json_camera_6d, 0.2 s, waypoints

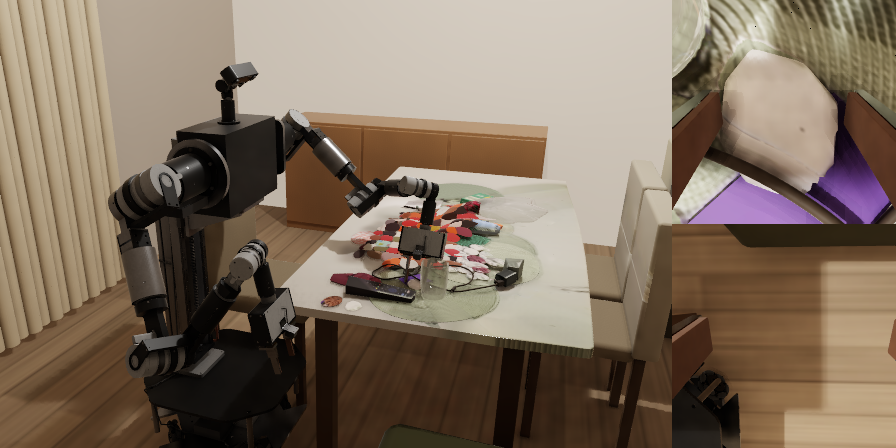R -128 337 1470, 20 94 29, -35 34 -87, 74. L 253 180 1890, -19 98 -5, -92 -17 34, 53. Camera 839, 0 -94 -34
{"right": {"position": [-0.128, 0.337, 1.470], "rotation": [0.915, -0.078, -0.395, -0.348, 0.343, -0.873], "gripper": 0.074}, "left": {"position": [0.253, 0.180, 1.890], "rotation": [-0.327, -0.112, -0.938, -0.925, -0.166, 0.342], "gripper": 0.053}}

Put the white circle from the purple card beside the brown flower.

{"right": {"position": [-0.128, 0.337, 1.470], "rotation": [0.915, -0.078, -0.395, -0.348, 0.343, -0.873], "gripper": 0.074}, "left": {"position": [0.253, 0.181, 1.890], "rotation": [-0.325, -0.110, -0.939, -0.926, -0.166, 0.339], "gripper": 0.048}}
